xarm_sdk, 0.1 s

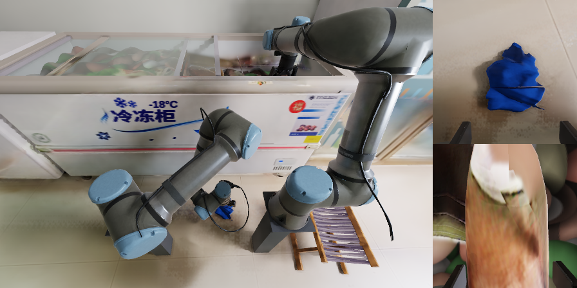R 668 -401 733, 7 1 -100, 15 -99 0, 87. L 186 -70 201, 23 -7 -97, -31 -95 0, 88. Camera -263 -4 1220, 68 -2 -73, -2 -100 1
right.set_servo_cartesian([668.0, -400.8, 733.0, 179.9, -4.2, 8.4])
right.set_gripper_position(841)
left.set_servo_cartesian([185.5, -69.8, 200.7, -180.0, -13.8, -17.8])
left.set_gripper_position(849)

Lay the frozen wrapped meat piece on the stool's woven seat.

right.set_servo_cartesian([667.8, -400.8, 704.8, 179.9, -4.1, 8.5])
right.set_gripper_position(843)
left.set_servo_cartesian([185.6, -69.8, 200.8, -180.0, -13.9, -17.9])
left.set_gripper_position(850)
